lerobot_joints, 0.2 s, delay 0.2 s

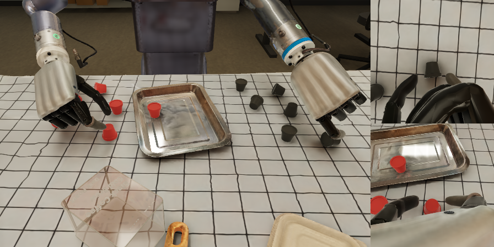R joints 38 -93 18 -74 -63 39 5, 448 -124 46, -3 79 -61, 100 3 0, 38, tips 0 94 120, -10 128 143, -23 81 103, -33 82 79, -50 83 72. L joints -73 -97 4 -76 -12 74 82, 469 319 51, -1 29 -96, 100 4 0, 39, tips 17 90 122, 37 122 142, 35 78 87, 45 82 71, 57 85 57. Camera 863 31 362, -79 1 -62, 0 100 1
{"right_j1.pos": 38.1, "right_j2.pos": -93.3, "right_j3.pos": 18.1, "right_j4.pos": -74.1, "right_j5.pos": -63.1, "right_j6.pos": 38.6, "right_j7.pos": 5.3, "right_grip.pos": 35, "right_thumb_x.pos": 0.0, "right_thumb_y.pos": 94.2, "right_thumb_z.pos": 120.3, "right_index_x.pos": -9.8, "right_index_y.pos": 127.6, "right_index_z.pos": 143.2, "right_middle_x.pos": -23.1, "right_middle_y.pos": 80.6, "right_middle_z.pos": 103.0, "right_ring_x.pos": -33.1, "right_ring_y.pos": 82.2, "right_ring_z.pos": 78.9, "right_little_x.pos": -50.0, "right_little_y.pos": 83.2, "right_little_z.pos": 71.6, "left_j1.pos": -73.5, "left_j2.pos": -97.4, "left_j3.pos": 4.2, "left_j4.pos": -76.0, "left_j5.pos": -11.8, "left_j6.pos": 73.9, "left_j7.pos": 81.8, "left_grip.pos": 38, "left_thumb_x.pos": 17.0, "left_thumb_y.pos": 90.2, "left_thumb_z.pos": 121.7, "left_index_x.pos": 37.3, "left_index_y.pos": 121.9, "left_index_z.pos": 141.5, "left_middle_x.pos": 35.1, "left_middle_y.pos": 78.0, "left_middle_z.pos": 87.2, "left_ring_x.pos": 44.7, "left_ring_y.pos": 82.4, "left_ring_z.pos": 70.7, "left_little_x.pos": 56.9, "left_little_y.pos": 84.7, "left_little_z.pos": 57.0}

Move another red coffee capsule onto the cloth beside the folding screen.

{"right_j1.pos": 37.9, "right_j2.pos": -98.8, "right_j3.pos": 16.9, "right_j4.pos": -65.4, "right_j5.pos": -69.4, "right_j6.pos": 38.8, "right_j7.pos": 11.5, "right_grip.pos": 42, "right_thumb_x.pos": 0.0, "right_thumb_y.pos": 94.2, "right_thumb_z.pos": 120.2, "right_index_x.pos": -9.8, "right_index_y.pos": 127.5, "right_index_z.pos": 143.2, "right_middle_x.pos": -23.1, "right_middle_y.pos": 80.6, "right_middle_z.pos": 103.0, "right_ring_x.pos": -33.1, "right_ring_y.pos": 82.2, "right_ring_z.pos": 78.9, "right_little_x.pos": -50.0, "right_little_y.pos": 83.2, "right_little_z.pos": 71.6, "left_j1.pos": -71.3, "left_j2.pos": -103.4, "left_j3.pos": 5.1, "left_j4.pos": -66.9, "left_j5.pos": -10.2, "left_j6.pos": 70.8, "left_j7.pos": 81.3, "left_grip.pos": 44, "left_thumb_x.pos": 16.9, "left_thumb_y.pos": 90.4, "left_thumb_z.pos": 121.4, "left_index_x.pos": 37.3, "left_index_y.pos": 121.6, "left_index_z.pos": 141.4, "left_middle_x.pos": 35.1, "left_middle_y.pos": 78.0, "left_middle_z.pos": 87.2, "left_ring_x.pos": 44.7, "left_ring_y.pos": 82.4, "left_ring_z.pos": 70.7, "left_little_x.pos": 56.9, "left_little_y.pos": 84.7, "left_little_z.pos": 57.0}
